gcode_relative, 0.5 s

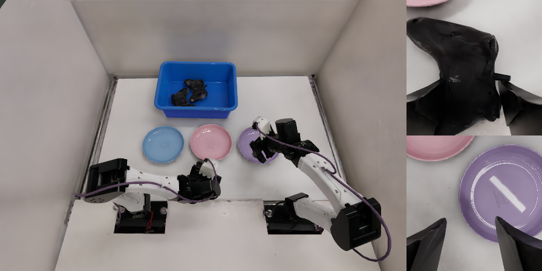R 240 -171 124, 47 52 -71, 74 -67 0, 64. L 115 48 31, 64 -30 -71, -42 -91 0, 72. Camera -175 39 967, 49 2 -87, 3 -100 -1

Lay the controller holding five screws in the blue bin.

T1 G91 G1 X0.0 Y0.0 Z0.0 A0.0 B0.0 C0.0 S65.1
T2 G91 G1 X12.8 Y8.6 Z49.5 A3.3 B0.5 C-3.6 S30.6
